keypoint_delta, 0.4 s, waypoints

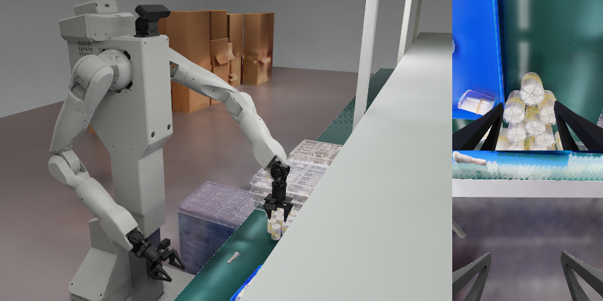R -196 1004 1360, 82 39 -43, -46 -1 -89, 89. L 213 856 1526, -1 100 -5, -90 1 43, 63. Base. Camera 955, 0 34 94, 100 0 0

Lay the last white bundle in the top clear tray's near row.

R500500500498500496502500504 L498543505490497504498501499 B500500500
